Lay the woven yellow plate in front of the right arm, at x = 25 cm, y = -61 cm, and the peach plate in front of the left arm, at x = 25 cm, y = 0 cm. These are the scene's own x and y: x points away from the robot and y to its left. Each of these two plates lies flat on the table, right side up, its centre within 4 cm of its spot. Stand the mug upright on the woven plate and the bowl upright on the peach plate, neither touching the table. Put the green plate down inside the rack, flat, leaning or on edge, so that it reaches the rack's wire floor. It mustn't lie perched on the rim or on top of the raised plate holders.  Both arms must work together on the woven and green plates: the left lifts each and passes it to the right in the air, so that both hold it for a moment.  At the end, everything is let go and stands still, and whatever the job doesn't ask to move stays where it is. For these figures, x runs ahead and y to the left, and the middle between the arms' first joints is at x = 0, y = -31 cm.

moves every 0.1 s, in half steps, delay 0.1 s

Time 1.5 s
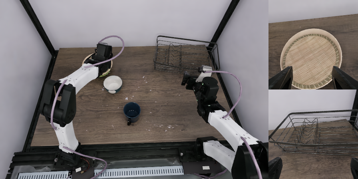C557 R578664384504523597599511494088 L454674418475561576596524512050

L518538551471500529493
L510526537477500525500
L511530533477500525500
L509536528475498525500
L516534541477498525491
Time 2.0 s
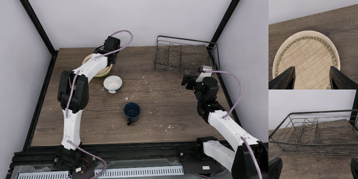C557 R578664384504523597599511494088 L458680429469567568593536507043

L520544535479500523491
L511548513477500523494
L508544496481498519500
L506530494489498516500
L504522494493498512500
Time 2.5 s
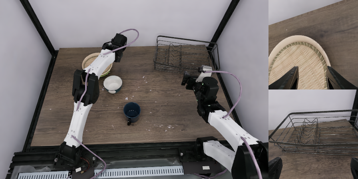C557 R578664384504523597599511494088 L463687437465570562590543503035

L504518496496498510500
L504516500498498508500
L504516500500496508500
L504516498500496508500
L506514498500496508500
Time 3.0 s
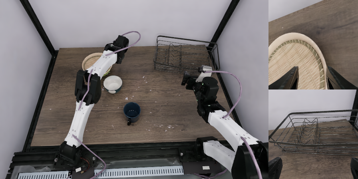C557 R578664384504523597599511494088 L464691437464571560589545501035

L506512500502496506500
L502506500502496506500
L498502498502496506500
L498498498502496504500
L498498498502496504500
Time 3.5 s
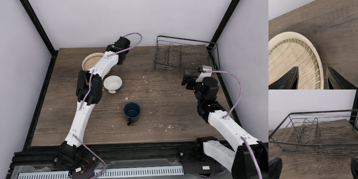C557 R578664384504523597599511494088 L466693437463572559589546500035

L498510500502496506500
L500520502502496506500
L502540506502496508500
L506556508502496508500
L506562508502496510500
L508558504502496510500
L504548500502496510500
L500538498502496510500
